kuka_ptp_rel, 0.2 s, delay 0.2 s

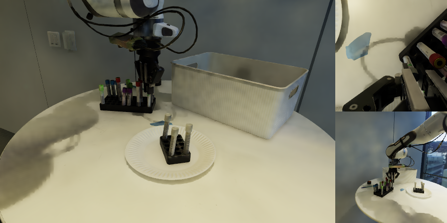R joints 3 5 -6 -115 0 120 26, 570 -31 84, 0 0 -100, 48 87 0, 16. Camera -57 -355 346, 83 34 -44, 39 -92 3

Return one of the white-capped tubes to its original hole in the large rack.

PTP_REL {A1 0.00, A2 0.00, A3 0.00, A4 -0.05, A5 0.00, A6 0.03, A7 0.00}
GRIP(30.4)
